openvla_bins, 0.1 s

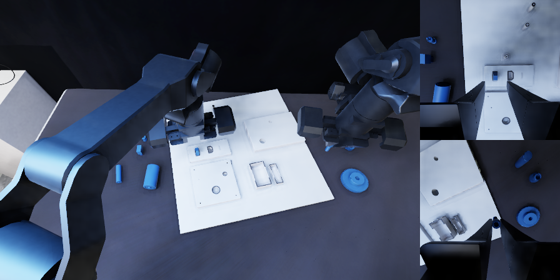R 275 8 481, 6 44 90, 98 16 -14, 9. L -41 -5 529, -1 33 94, 98 -19 7, 31. Camera 538, -4 -53 -85

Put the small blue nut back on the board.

128 128 128 128 128 128 7 111 127 134 126 129 131 95
